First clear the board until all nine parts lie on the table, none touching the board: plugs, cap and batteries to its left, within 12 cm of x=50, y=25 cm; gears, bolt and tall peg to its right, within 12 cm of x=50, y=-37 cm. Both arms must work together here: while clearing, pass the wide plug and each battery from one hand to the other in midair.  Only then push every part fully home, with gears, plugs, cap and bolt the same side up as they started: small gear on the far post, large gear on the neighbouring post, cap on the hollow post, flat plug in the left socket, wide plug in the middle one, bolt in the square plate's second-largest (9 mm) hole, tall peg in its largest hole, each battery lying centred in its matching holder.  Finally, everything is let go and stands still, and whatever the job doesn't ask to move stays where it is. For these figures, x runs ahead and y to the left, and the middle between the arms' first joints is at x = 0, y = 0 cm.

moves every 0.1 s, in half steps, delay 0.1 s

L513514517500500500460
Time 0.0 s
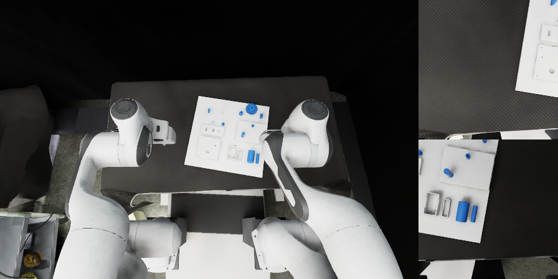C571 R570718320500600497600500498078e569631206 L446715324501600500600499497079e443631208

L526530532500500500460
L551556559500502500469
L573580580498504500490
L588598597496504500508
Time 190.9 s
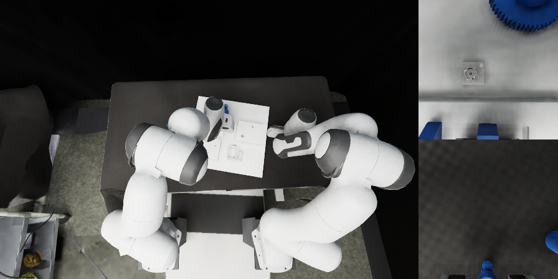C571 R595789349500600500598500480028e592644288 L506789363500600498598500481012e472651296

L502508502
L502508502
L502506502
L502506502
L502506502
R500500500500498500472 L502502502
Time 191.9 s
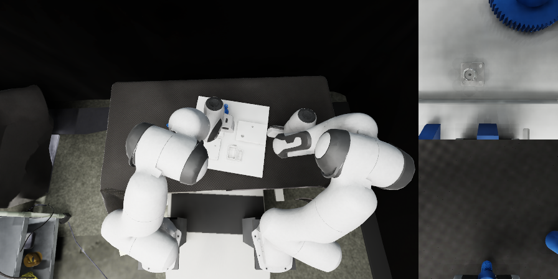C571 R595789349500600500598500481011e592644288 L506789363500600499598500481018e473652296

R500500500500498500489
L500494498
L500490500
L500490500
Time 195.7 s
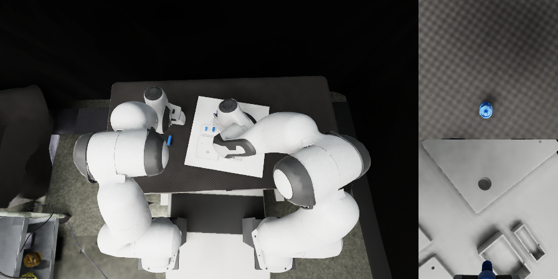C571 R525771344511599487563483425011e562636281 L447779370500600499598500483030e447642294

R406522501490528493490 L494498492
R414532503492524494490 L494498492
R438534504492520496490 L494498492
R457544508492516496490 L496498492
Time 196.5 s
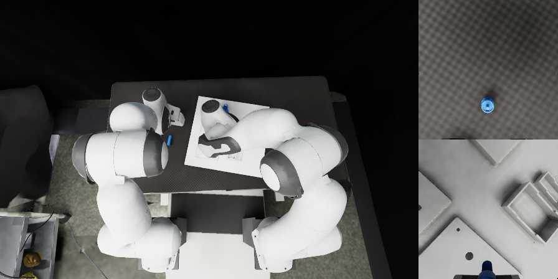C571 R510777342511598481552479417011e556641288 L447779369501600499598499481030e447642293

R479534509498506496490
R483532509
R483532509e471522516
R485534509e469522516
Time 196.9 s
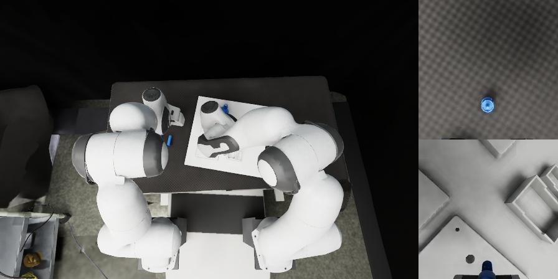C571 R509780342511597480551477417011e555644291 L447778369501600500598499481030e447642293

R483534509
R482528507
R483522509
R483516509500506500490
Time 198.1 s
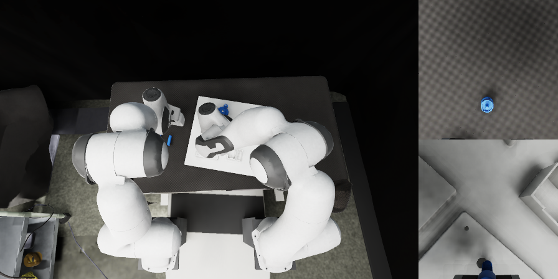C571 R507785343512597480550477416011e551647293 L447778369501600500598499481030e447642293

R504496500
R502496500
R502496498
R502496498
R502496498
R502496498
R502496498
R502496498
R502496498
R502496498
R502496498
R502496498
R502496498
R502498498
R502498496
R502498496
R502500496
R500504496
R500508498
R498510498
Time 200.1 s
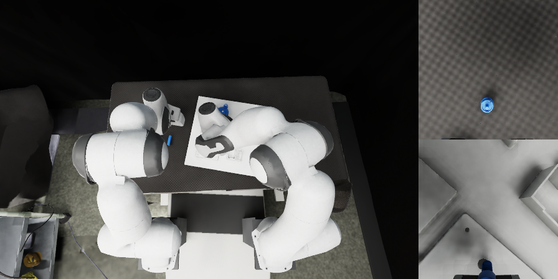C571 R507785343512597480549477416011e551647293 L447779369501600500598499481030e447642293

R498510500
R498512502
R498512502
R496514504
R496514504
R496514506e484510505
R494516508e484510505
R494516508
R491516510
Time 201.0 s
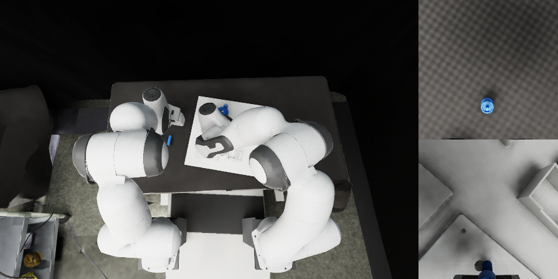C571 R508785343512597480548477416011e551647293 L447779369501600500598499481030e447642293

R491514510
R493516510
R493516510506498504490
R494516508512498507490
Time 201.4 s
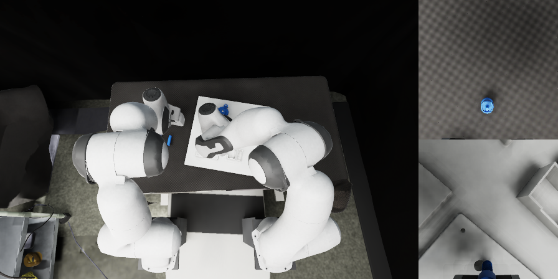C571 R508786343512597480548477416011e550647293 L447779369501600500598499481030e447642293

R496516504517498511490
R500516496521498511490
R502512496523498513490 L500522504
R502512496523498511490 L502540506
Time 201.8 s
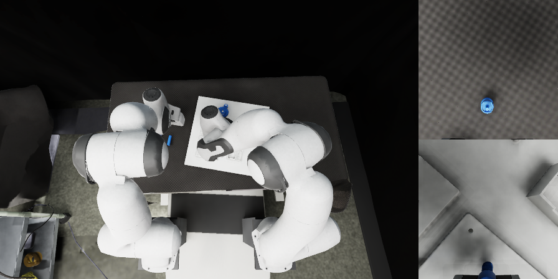C571 R507787344507599487549485414011e549646292 L447779369501600500598499481030e447642293

R500510496520498509490e485496489 L502546508
R500510496516500507490e482498491 L503550510
R500506496512500505490 L503546512
R500506496508502504490 L505538512
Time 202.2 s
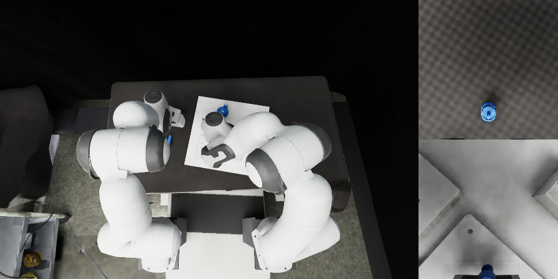C571 R507788343503600496551495414011e548646291 L447784370500600499598500481030e447645297

R500506498506502504490 L505532512
R500506498506502502490 L505526510
R500506498 L506518508
R500508498 L508516506
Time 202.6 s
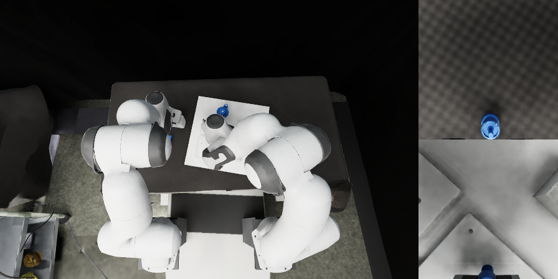C571 R507788343501600499552498414011e548645290 L447789371500600499598500481030e448649300

R500508498 L508516506
R500510498 L508518506
R500510498 L508514506
R500510498e488504499 L508510504
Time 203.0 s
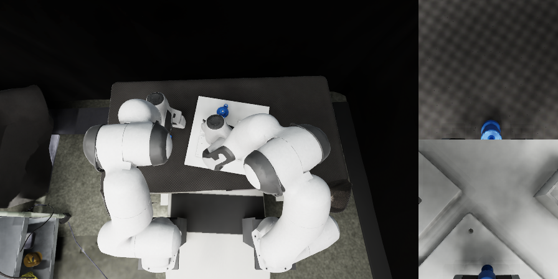C571 R507788343501600499552499414011e547645290 L447791371500600499598500481030e448650302

R500510498e488504499 L508506504
R500510498 L508502502
R500510498 L508500502
R500510498 L508500502
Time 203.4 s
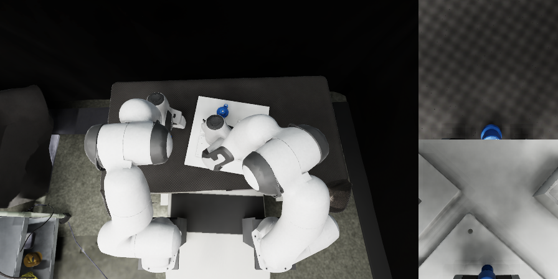C571 R507788343501600500551499414011e546645290 L447792371500600499598500481030e448651303

R500510498 L506500502
R500510498
R500510498
R500510498
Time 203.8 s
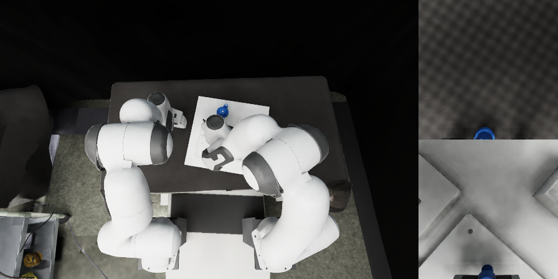C571 R507788343501600500551499414011e546645290 L448792372500600500598500481030e448651303

R500510498 L496502500
R500510498
R500510498
R500510498
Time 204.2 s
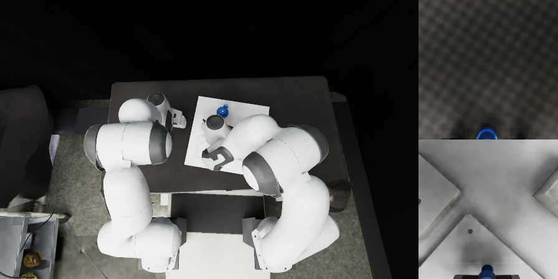C571 R507788343501600500551499414011e546645289 L447792372501600500598499482030e447651303

R500510498
R500510498
R500510498
R500510498
R500504498 L500498500500502500471
R500496498 L500498500500502500471
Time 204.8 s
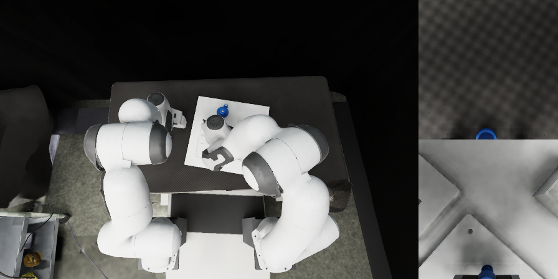C571 R507788343501600500551499414011e546645289 L448792372501600500598499482030e447651303

R500496498500500502521 L500498500500502500484
R500496498500500502521 L498500500500502500489
R500496498500500502520 L498500500500502500489
R500496498 L498500500500500500489
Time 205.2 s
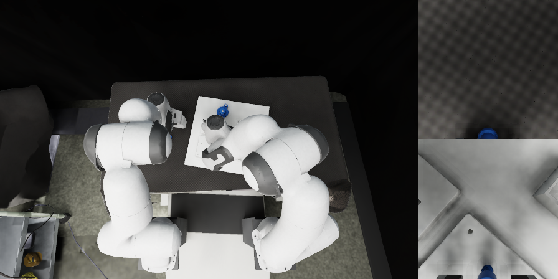C571 R507788343501600500550499414033e546645289 L448792372501600500598499481012e447651303

R500496496 L500500500
R500496496 L500500500
R500496496
R500496498
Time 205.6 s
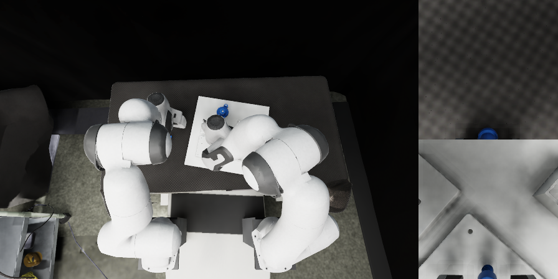C571 R507788343501600500550500414031e546645289 L447792372501600500598499481012e447651303

R500496498
R500496498
R500476498 L500482500
R500454498 L500466500
R512438501500498500500 L506444498500486500490
R526428500498496498500 L514426497498476500490
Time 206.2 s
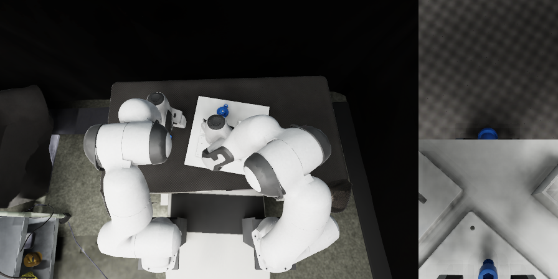C571 R507785343499600501550501414031e547643288 L448792373501600500598499481012e448651302

R556440499498490496500 L529422492496462500490
R580456499496484496500 L543426486496454500490
R596476498496480496500 L551444483496454502490
R602490496496476498500 L551462479496456502490
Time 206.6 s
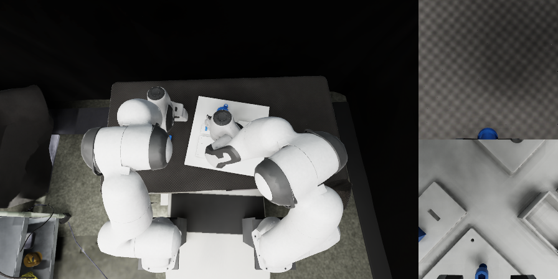C571 R514777345499600501555501417031e553638283 L451783375502600501600498496012e449647298

R600498496496476498500 L547476479494458502490
R596500498498474498500 L543482478494458502490
R594498499500474500500 L541484482494458502490
R592498501500474500500 L543484484496460502490
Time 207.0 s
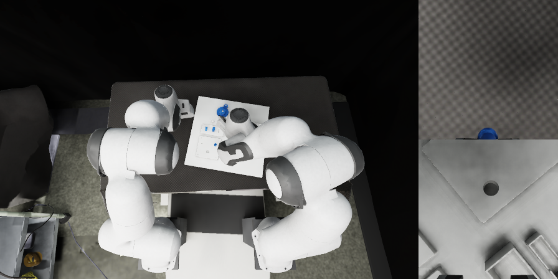C571 R530776345500600500565499424031e559636281 L459781374502600501599498515012e454645296

R564496502500480500500 L531484488496470502490
R564496502500480500505 L531482490496470502490
R566496504500478500505 L533482492496466502490
R578498505500476500500 L538482494496462502490
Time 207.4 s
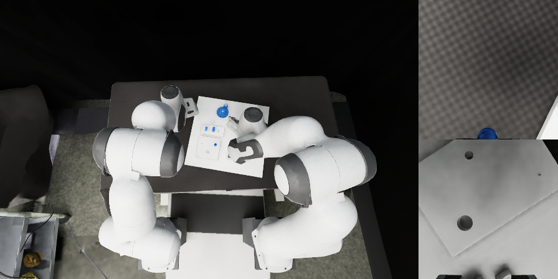C571 R542776345500600499573499432033e564635280 L465780374501600501596498529012e457645295

R560498503502482500500 L530482494496470502490
R566498504502482500500 L534484494496470502490
R570500504500478500500 L534486494494468502490
R582498505500476500500 L540486494494462502490
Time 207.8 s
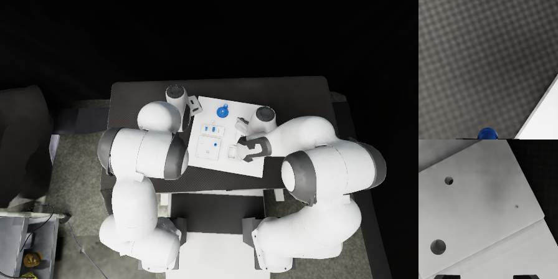C571 R552776346500600500578500438034e568634280 L469780374501600501592498540012e459645295

R562498506500482500500 L530488496496472502490
R566498506500482500500 L532488496496470502490
R568500506500478500500 L534490496496468502490
R580500507500476500500 L540492498496462502490
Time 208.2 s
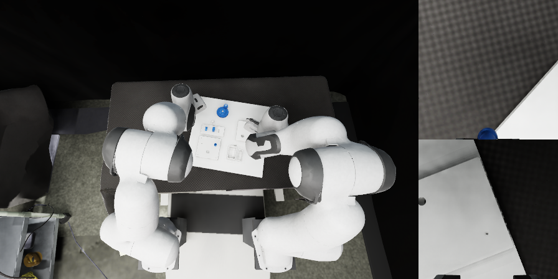C571 R563776346500600499584500446034e572634279 L475779374501600501585498552012e462645294

R562500506500482500500 L532492498496470502490
R566500508500482500500 L534494498496470502490
R570500510500478500500 L534496498496468502490
R581500513500474498500 L540496500496462502490
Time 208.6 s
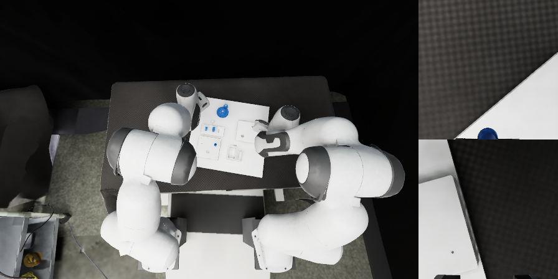C571 R576776346500600499590500456034e577634278 L481778374502600501576498564012e465645293

R561500514500482498500 L530498500496472502490
R567500516500482498500 L534498500496470502490
R573502518500478498500 L534498500494468504490
R587504519500474500500 L540496500494462504490
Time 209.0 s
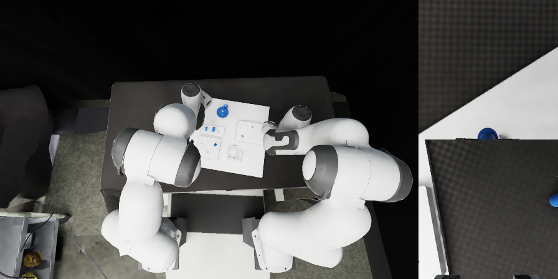C571 R586776346500600500594500465034e580634277 L486777374502600501567497574012e468646292

R569506518498480500500 L532496502496470504490
R573508518498482500500e525514517 L538496502496468502490
R575512518496482500500e527518520 L542498502496462502490
R569514520494484500500 L540498502496464502490
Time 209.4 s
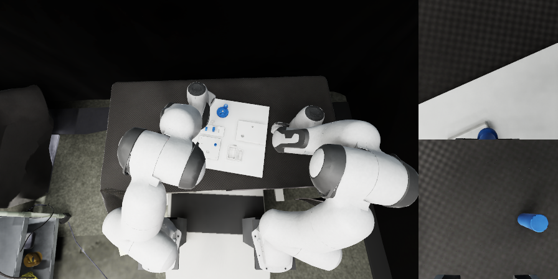C571 R597774347500600502597500475034e584634276 L491777375502600501556498583012e471647291

R569516518494490500500 L550496503496458504490
R565516518494494502500 L558496501496452504490
R545518517494496502500 L562504504496450504490
R527516516494498502500 L562512504496454502490
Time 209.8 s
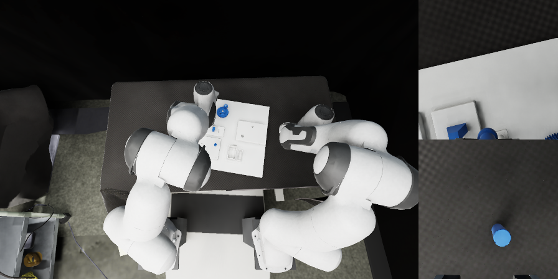C571 R606774347501600502598499480034e586635277 L499776375502600501539498592012e475648291

R513516515 L544514503496466504490
R507516514 L526524504496476504490
R505514512 L512528503496482504490
R505514512 L506528504498486504490
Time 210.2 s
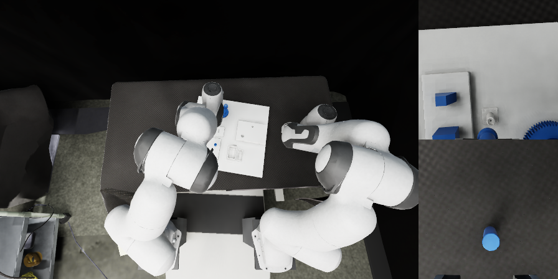C571 R608774348501600502598500481034e588636277 L506779375502600501526499597012e479651291

R505514512 L506526502498488504490
R503510510 L506516504498490502490
R502508506 L506512504500492502490
L506512502500492502490
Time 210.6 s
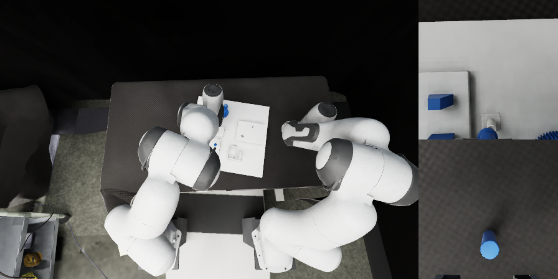C571 R609776349500600500598500481034e589637279 L506783375501600499522500597012e481653293

L506512502500494502490
R500496498 L506514502500494502490
R500494498 L506516502502494500490
R500494496 L506512502502494500490
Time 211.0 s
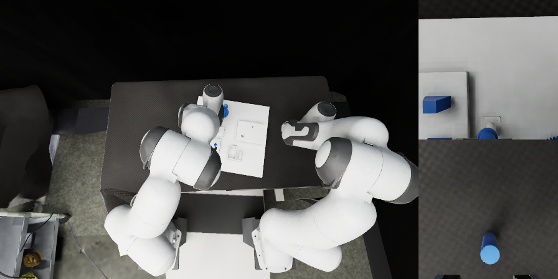C571 R609777350500600499598500481034e589637280 L506785375501600499522501598012e481654294

R500494496 L508508500
R500494496 L508502500
R500494496 L510500501
R500494496 L508498500
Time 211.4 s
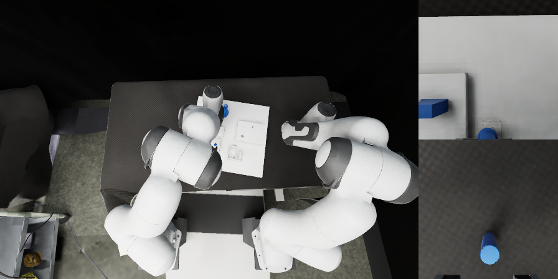C571 R609777350500600499598500481034e589637280 L505786375501600499521501598012e482655294

R500494496 L508498500
R500496496 L508500500
R498496496 L506500500
R498498496
R498500496
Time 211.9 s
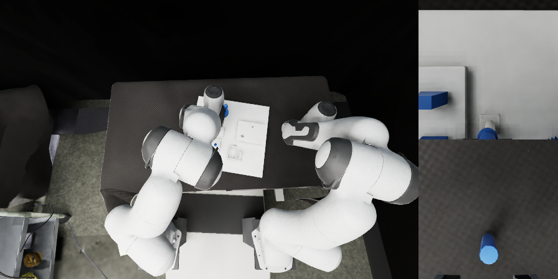C571 R609776350500600500598500481034e589637280 L507786375501600500520500598012e482655294

R498500496 L496500502
L494500502
L496500502
hold
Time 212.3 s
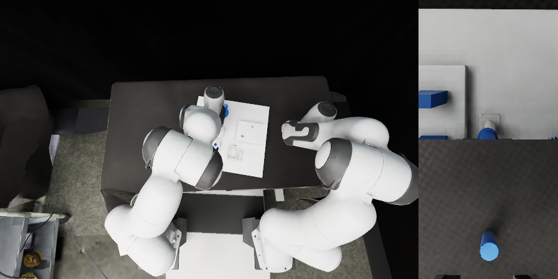C571 R609776349500600499598500481034e589637279 L507786375501600500519500598012e482656294

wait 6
R502524504 L500500502
R504540508
R503550510 L500500504
R503558514
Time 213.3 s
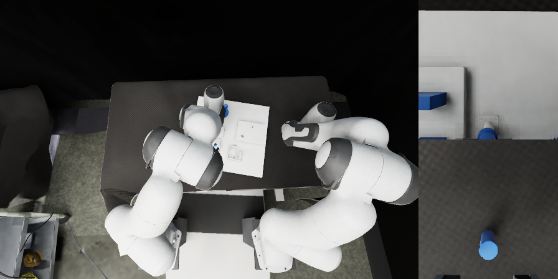C571 R609777349501600499598499482034e589637280 L507786376501600500519500598012e483656294

R503560520
R505556524
R504550526
R504544526
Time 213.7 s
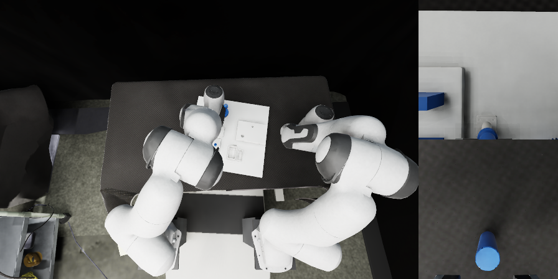C571 R609783348500600498598499482034e591640284 L507786376501600500519500598012e483656294

R505538524
R505536522
R505536522
R505538522
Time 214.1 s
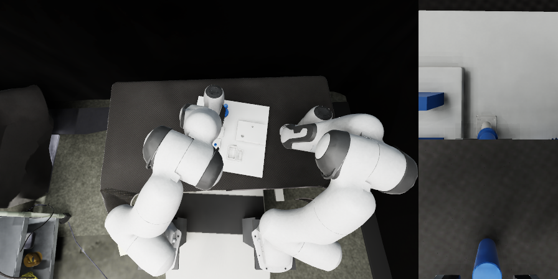C571 R610786349500600498598500482034e592642286 L507786376501600500519500598012e483656294

R505534520
R503528520
R503524518
R503520518
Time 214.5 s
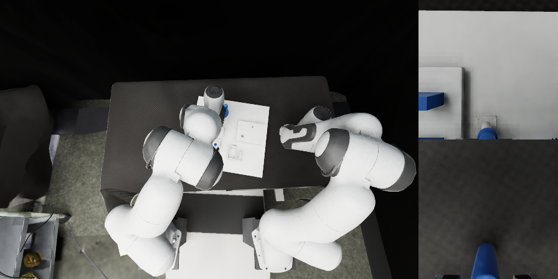C571 R610788350500600498598500482034e592644288 L507786376501600500519500598012e483656294

R503518518
R503518516
R501518514
R501514510
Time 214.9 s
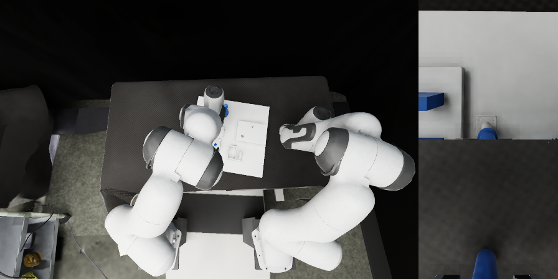C571 R610788351500600499598500482034e593645289 L506786376501600500519500598012e483656294

R502510506
R502502502
hold
R500494498
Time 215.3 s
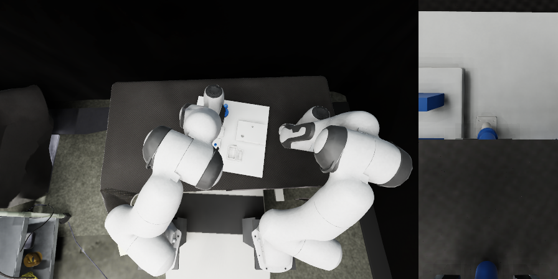C571 R610791352500600499598500481034e593647291 L506786376501600500519500598012e483656294

R498494498
R498494498
R498494498
R498494498
R498494498
R498494498
R498494498
R498496498
R498496496
R498498496
R498498494
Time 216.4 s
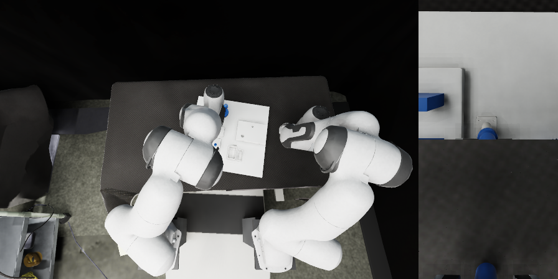C571 R610790352500600500598500481034e593646290 L506786376501600500519500598012e483656294

R498500494
R498500496
hold
hold
hold
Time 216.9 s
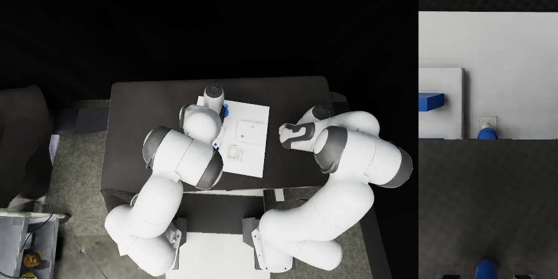C571 R610790352500600500598500481034e593646290 L506786376501600500519500598012e483656294

L500502498
L500504498
L500506498
L500508498
L500510498
L500510498
L500510500
L502510500
L502512500
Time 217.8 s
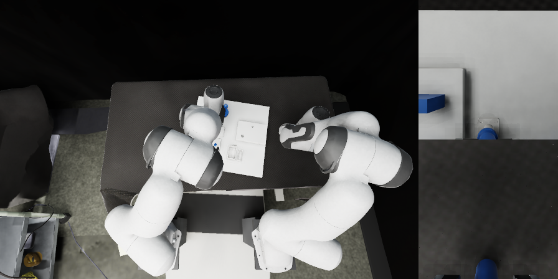C571 R610790352500600500598500481034e593646290 L506787376501600499520501598012e483656294

L502514500
L500514500
L500512500
L500510500
L500508500
L500508500
L500508500
L500508500
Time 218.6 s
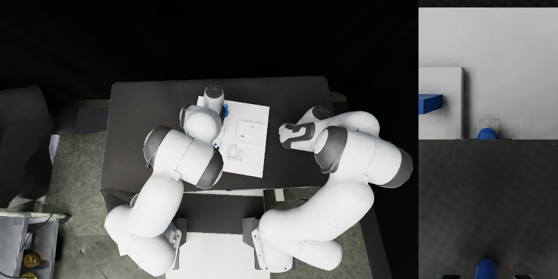C571 R610790352500600500598500481034e593646290 L506788376501600499520501598012e483657295

L500506500
L500506500
R500500500500500500465 L500502500
R500500500500500500465 L500496500
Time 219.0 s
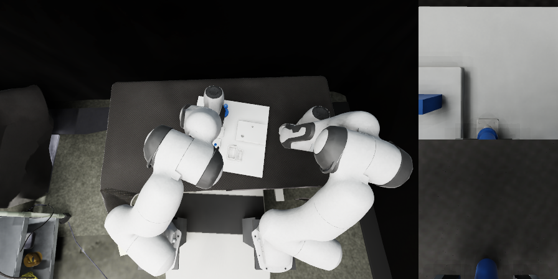C571 R610790352500600499598500481027e593646290 L506788376501600499519501598012e483657295

R500500500500500500480 L500496500502500500515
R500500500500500500485 L500496500502500502515
R500500500500500500485 L500496500502500502515
R500500500500500500485 L500496500
